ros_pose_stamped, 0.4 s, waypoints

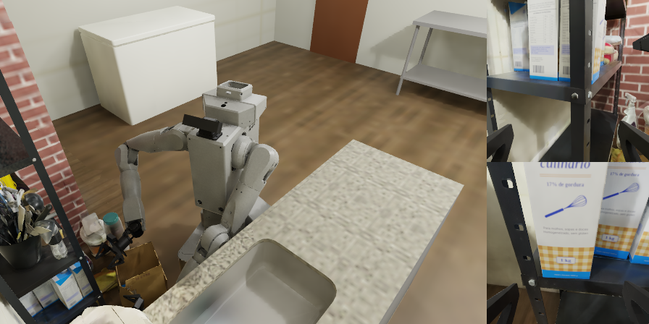R 523 -375 70, 97 -17 -16, -17 -98 1, 89. L 638 -197 -8, 14 -97 21, -99 -15 -1, 89. Base. Camera 1120 633 1402, -72 -33 -61, -42 91 0
right_pose: {position: {x: 0.5234, y: -0.3755, z: 0.0700}, orientation: {x: 0.758, y: -0.063, z: 0.647, w: 0.059}}
right_gripper: {position: 0.0891}
left_pose: {position: {x: 0.6377, y: -0.1973, z: -0.0081}, orientation: {x: 0.475, y: -0.413, z: 0.591, w: 0.504}}
left_gripper: {position: 0.0890}
base: {forward: 0.0000, left: 0.0000, turn_left: 0.000}

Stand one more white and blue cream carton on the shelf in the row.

right_pose: {position: {x: 0.4919, y: -0.3804, z: 0.0605}, orientation: {x: 0.782, y: -0.055, z: 0.618, w: 0.055}}
right_gripper: {position: 0.0900}
left_gripper: {position: 0.0891}
base: {forward: 0.0000, left: 0.0000, turn_left: -0.001}
